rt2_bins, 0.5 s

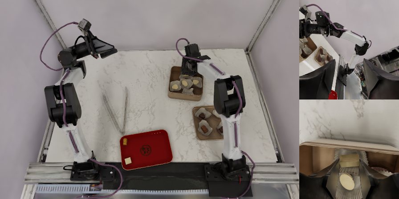R 539 -164 46, 58 4 -81, -7 -99 -10, 35. L 443 194 353, 26 -95 18, -50 3 87, 51. Camera -160 11 969, 49 3 -87, 1 -100 -3

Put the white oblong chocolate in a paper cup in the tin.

0 127 128 128 128 128 128 171 128 128 128 128 128 128 102
